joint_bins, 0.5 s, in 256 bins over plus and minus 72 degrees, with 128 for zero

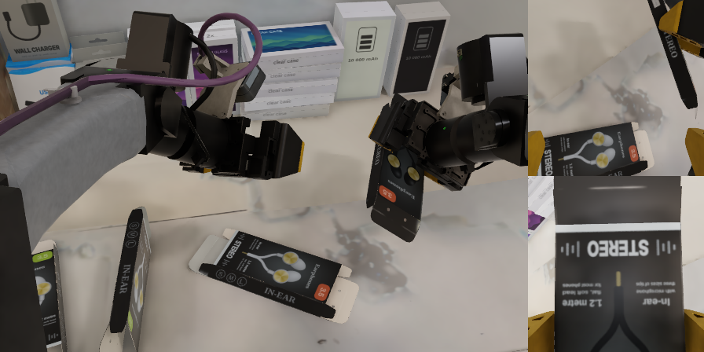R joints -8 81 51 -17 -15 34, 381 -241 140, 68 16 -71, -38 -76 -53, 71. L joints -24 100 79 -32 35 2, 367 -36 189, 23 -73 -64, -67 -60 44, 92. Camera -77 76 620, 68 -18 -71, -25 -97 0

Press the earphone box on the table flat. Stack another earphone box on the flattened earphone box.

148 129 118 177 89 193 190 138 114 95 175 150 52 255
